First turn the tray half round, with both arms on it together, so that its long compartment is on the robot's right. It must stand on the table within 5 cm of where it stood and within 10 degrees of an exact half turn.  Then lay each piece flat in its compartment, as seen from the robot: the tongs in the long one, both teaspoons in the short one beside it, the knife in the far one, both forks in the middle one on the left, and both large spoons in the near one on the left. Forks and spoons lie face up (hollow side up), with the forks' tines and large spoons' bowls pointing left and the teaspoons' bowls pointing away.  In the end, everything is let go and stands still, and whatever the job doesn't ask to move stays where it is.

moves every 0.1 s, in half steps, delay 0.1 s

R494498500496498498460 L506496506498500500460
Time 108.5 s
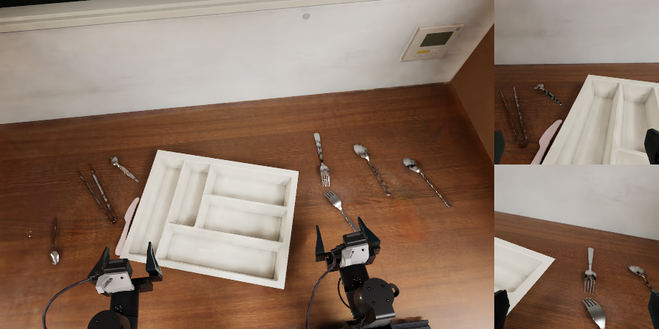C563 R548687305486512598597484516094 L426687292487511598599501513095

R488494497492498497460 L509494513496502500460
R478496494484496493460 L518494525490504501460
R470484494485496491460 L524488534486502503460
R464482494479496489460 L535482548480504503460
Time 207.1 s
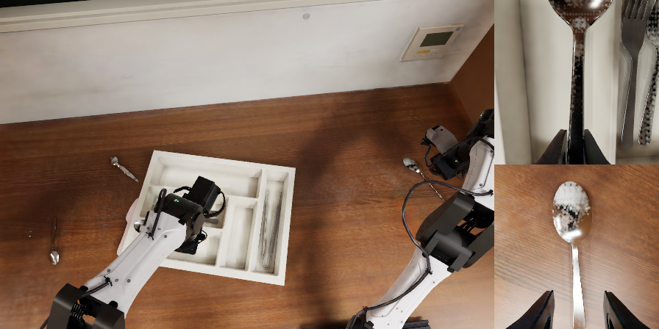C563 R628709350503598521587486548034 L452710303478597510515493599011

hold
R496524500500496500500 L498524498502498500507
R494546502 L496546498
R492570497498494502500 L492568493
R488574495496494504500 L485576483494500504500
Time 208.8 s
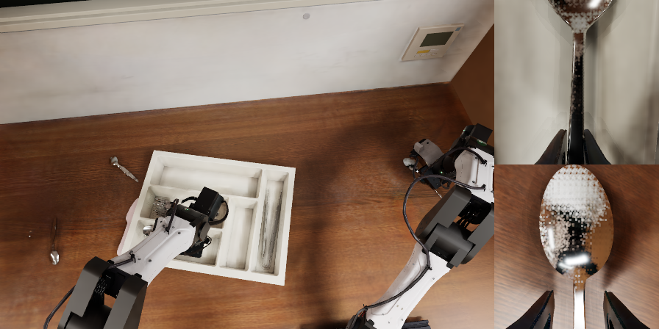C563 R629728352503598521585486551034 L453727304478597512514491599012

R492510503502498502495 L485516487
R492512503502500502494 L485516487
R490512501500500502494 L487512489
R488512499500498504494 L492506495
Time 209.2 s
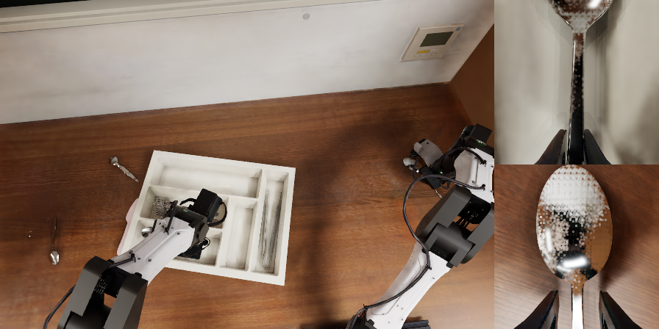C563 R630729352504598522585486551027 L452728303477597511514492599012

R488512495498500504494 L496502498
R490512495498500504494
R492510497500500504494
R492510495498500502494
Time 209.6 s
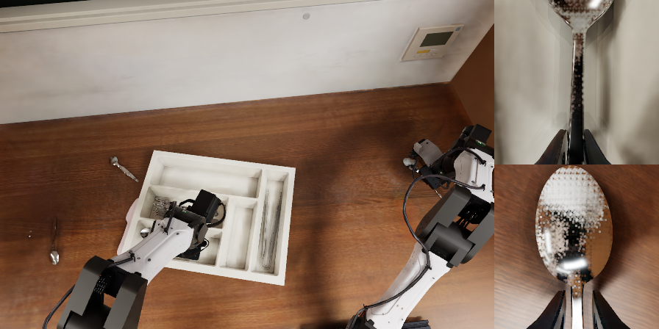C563 R629729352503598522585486551018 L451729303477597511515493599012

R494508496498500502494
R494508494498500502495
R496508494498500502495
R496508494498500502495
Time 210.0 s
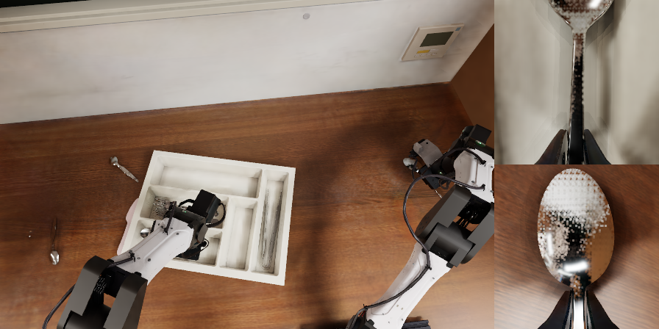C563 R629729352503597522585486551010 L451729303477597511515493599012

R496508494498500502495
R496508496498500502495
R496508494498500502495
R496508494498500502507 L500498500500500500514
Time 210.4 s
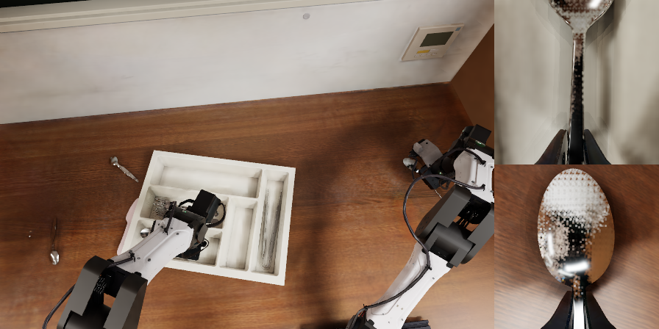C563 R629729352502597523585486551008 L451729303477597511515493599012

R496508494 L500500500500500500511
R496508496 L500500500500500500506
R496508496
R496508494
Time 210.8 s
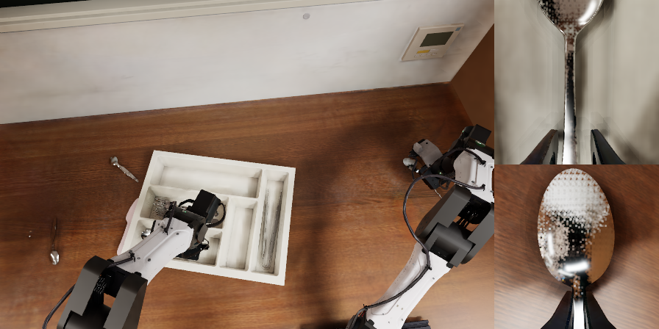C563 R629729352502597523585486551008 L451729303476597511515493599023

R496508494
R496508496
R496508496
R496508494
R498508496
R496508496
R496508496
R496508496
R496508496
R498508494
R496508496
R496508496
R496508496
R496508496
R502490500498500502490 L505484508
R506470506 L509468519502500498500
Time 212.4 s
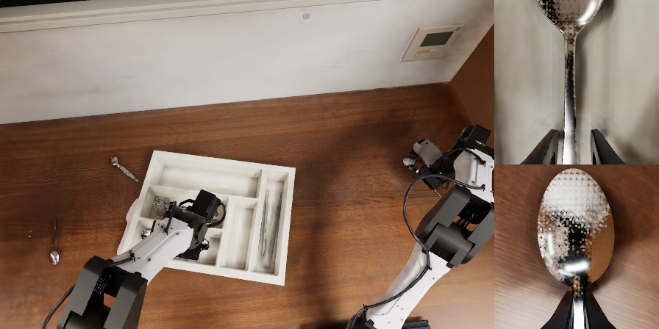C563 R629729352502597523585486551008 L451729303476597511515493599023

R491456507 L515438521
R481444511504500496493 L519412521506500496500
R477438510506500494493 L521412519508500497500
R453426507506500494493 L522414524519504485500
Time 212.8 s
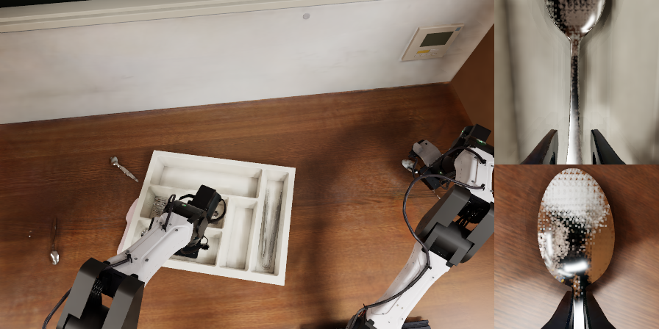C563 R627729351499598519585490552008 L450723302474596506515498599023

R440416504507500492493 L520420523524510476500
R433406505509502491493 L521426517522516469500
R435398508513502489493 L523434510520522469500
R441396510517506489493 L526450504516524469500
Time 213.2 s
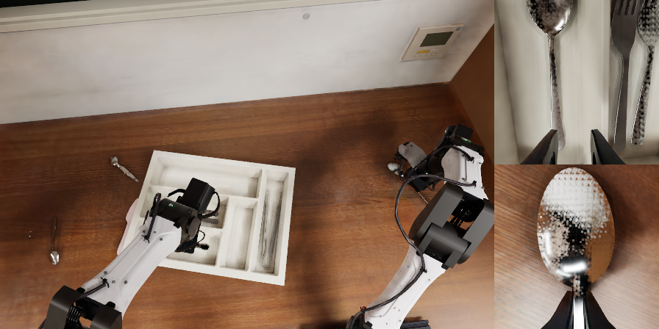C563 R614727348496599514584496554008 L452712305484597518518485597023

R443398510517508491493 L532458500514526469500
R441402510516514499493 L534460502514526467500
R437408510518518507493 L538460505514528467500
R433410507517520513493 L540462503514528467500
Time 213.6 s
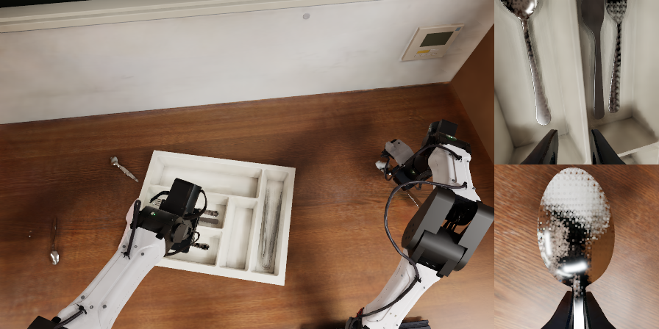C563 R603721346495599515585496552008 L455706307501596527524474593023

R425410507517520519493 L542464503516528467500
R421410509518520525493 L544464501516528467500
R417410506518522527493 L544462501516528467500
R415412506516522531493 L544462503516528467529
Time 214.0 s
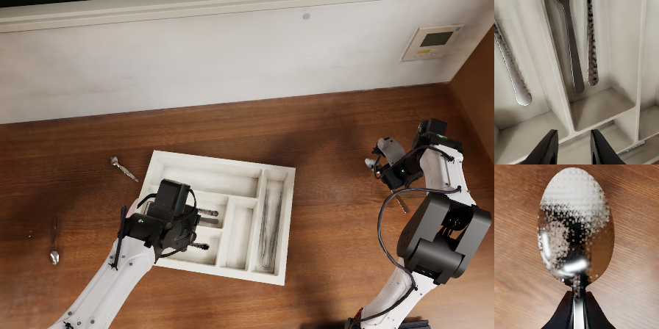C563 R591716345486598517590505544008 L460702309518592534530462588023

R411412506514522533493 L542462501516528465529
R411414508513522537493 L542464499516528465513
R409414506511522539493 L544462499516530465500
R410414504511520541493 L546460499516530465500
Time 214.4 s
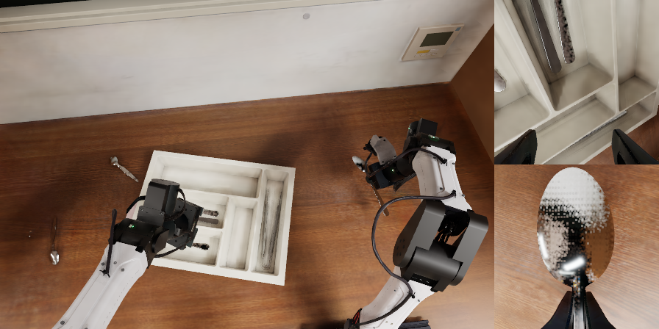C563 R578712343472594518592521534008 L464699311535585539532450581051

R408414504509520543493 L546460497518530465500
R406414502507520545493 L546458495518530465500
R406414502505518546493 L544458495518530465500
R404412499503518548493 L544456495518530465500
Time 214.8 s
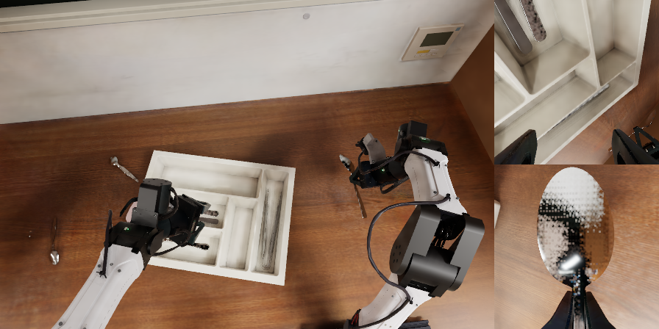C563 R565708341455587519588540524008 L469696313551575541532439573051

R404412499501516548493 L545458493518530465500
R404412497499514550493 L547458493516530465500
R406412498497514550493 L545462491516530465500
R406412496495512550493 L545464493514530465500
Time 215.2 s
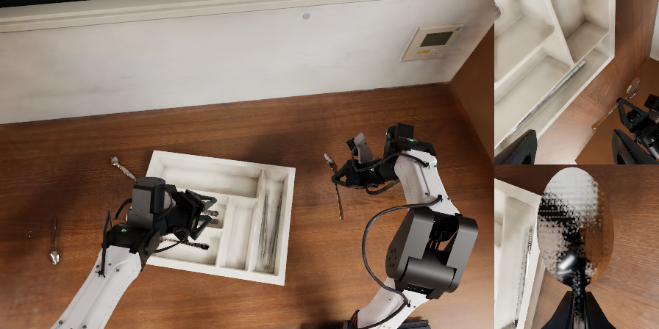C563 R551704339438576517578561514008 L473690315567562542529427562051

R406410496495512550493 L543472491512530467500
R406408498495510550493 L545476491510530467500
R406408498493508548493 L543476489510530467500
R408408498491508547493 L543476487508530466500
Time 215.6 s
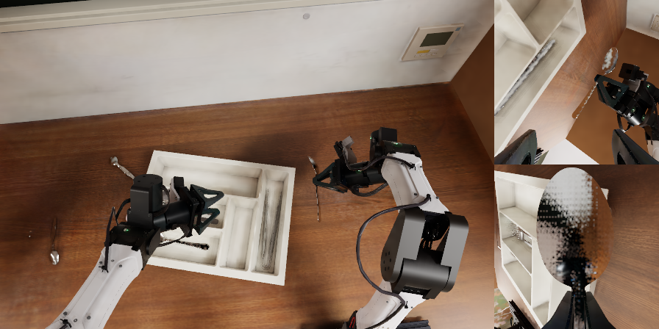C563 R537701336423562513563578502008 L479686317579546540524416549051

R408408494489506545493 L543476487506530466500
R410408492487504545493 L543478487504530466500
R410406490487504543493 L545480485502532466500
R411408488485502543493 L547482481500532466500
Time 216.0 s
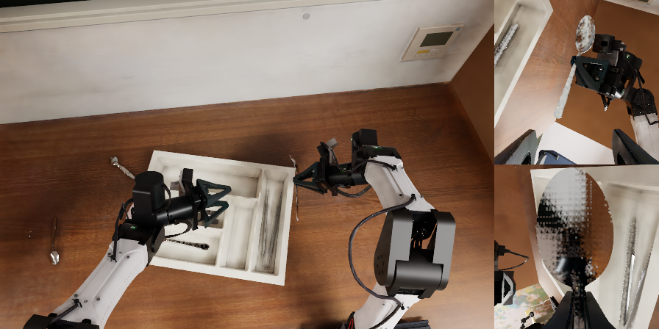C563 R523697335412547509546588491008 L484682320589529535515408536051

R413406484481500541493 L547482481500532468500
R413408482479498539493 L552488479496532470500
R415410480477498537493 L556492478494534472500
R419412476474496532493 L548500475487530479500
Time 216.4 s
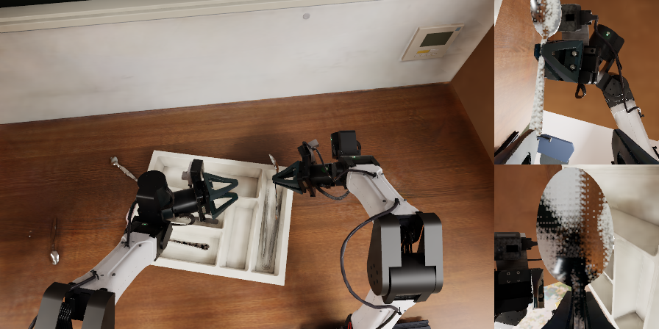C563 R509693334406532507531594485008 L490677322596510528503403523051

R430416475470496528493 L538508475483524485500
R445424478474496522493 L530502478487518489500
R469432482481498515493 L521504479488516493500
R485438487489498511493 L517506481488512497500
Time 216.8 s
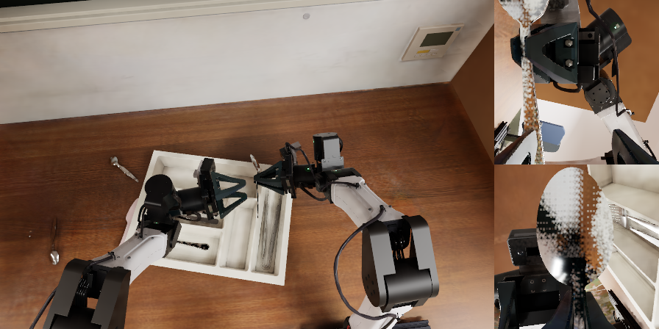C563 R498689332402522503520594474008 L494677321598502520497403524051

R494438494501498508493 L513504483490512499500
R494438494508496507493 L513504483494510500500
R494438494512496507493 L527502486494510500500
R494436496516496507493 L537502489496510500500
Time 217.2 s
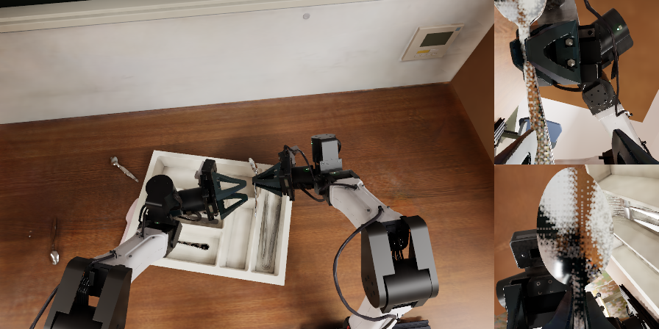C563 R497689331402521502519592466008 L494677321598502519497404526051

R494444498516496507493 L541502493496508500500
R496462502512498505493 L530498502
R498482506506498502493 L526492508
R500490506 L523488510
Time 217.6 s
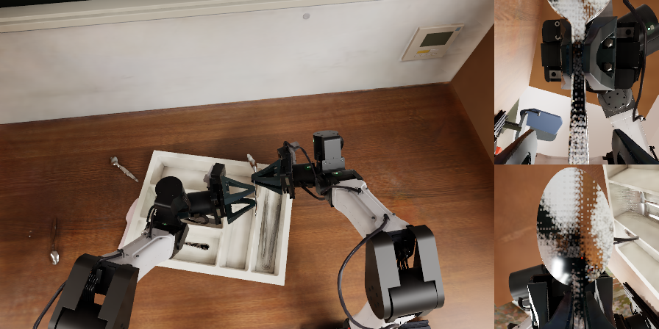C563 R497682330402518501517594471008 L499679318599502515498404528051

R500492506 L525486512
L525486514
L525486514
L523486514
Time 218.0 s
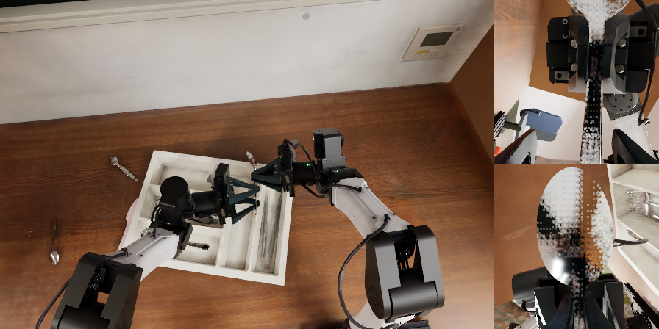C563 R497681331401517501516595472008 L502679318599503515498404529051

L517486511
L513486511
L511486511502500498460
R500504502 L511486511502500498460
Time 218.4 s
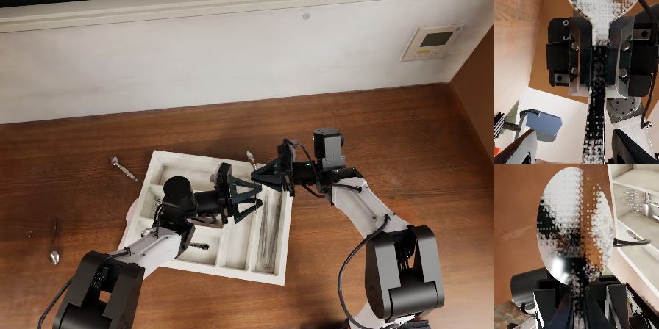C563 R497681331402517501516595473008 L503679319599503515498404529041

L509486509502502498470
L508500501498502500487
L508500501498502500488
L508500501498502500488
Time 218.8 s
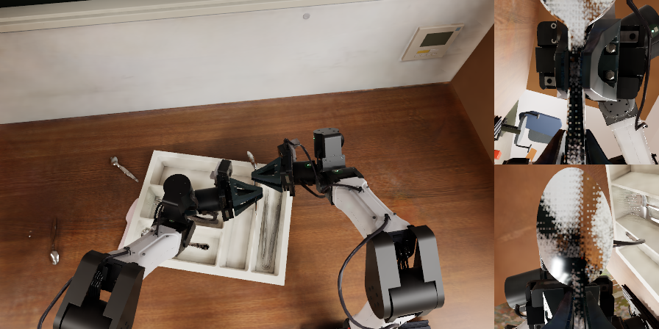C563 R497681331402518502517595474008 L503677320599502516497404527013

L506500498498502500488
R496500498 L504500498
R496500498 L504500498
R496500498 L504500498
